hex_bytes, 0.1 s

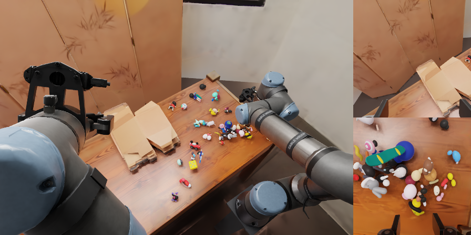R 375 898 581, 0 100 0, 74 0 67, 45. L -213 368 258, -27 68 68, 96 28 11, 87. Camera 1033, 0 83 56, 100 0 0

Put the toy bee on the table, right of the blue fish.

80A7FD7FC8008008007C3800800800800800800005
